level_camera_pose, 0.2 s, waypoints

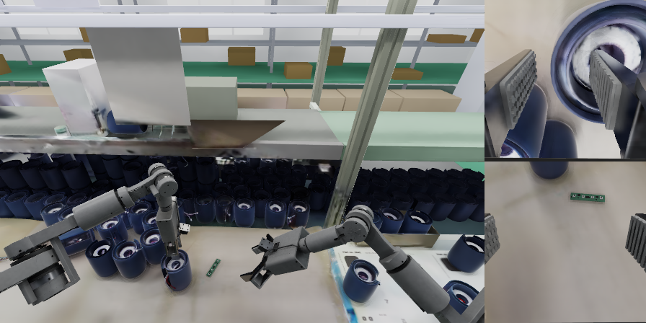R 20 603 392, -63 73 25, 37 0 93, 81. L -220 673 487, 0 100 0, 9 0 -100, 38. Base. Camera 790, 0 55 84, 100 0 0
R505651348437573525537500593081 L445668372500600500509500400038 B500500500

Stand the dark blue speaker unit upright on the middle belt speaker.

R505651348436573524536500593081 L443659370500600500509500400040 B499500500
